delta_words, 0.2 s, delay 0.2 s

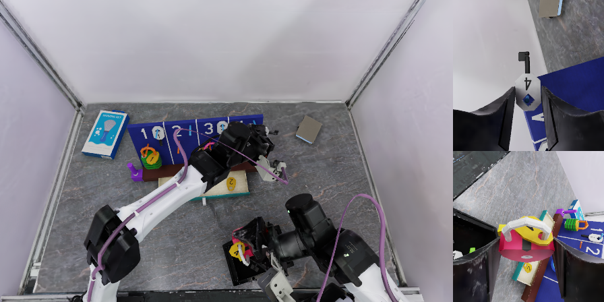R 50 651 85, -87 47 -18, -48 -68 56, 66. L 112 656 404, 74 43 53, -25 89 -38, 34. Camera 877, 1 88 47, 100 -1 0

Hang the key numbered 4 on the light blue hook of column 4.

R right 0 close 41 L right 2 up 2 tipaway 0 close 34
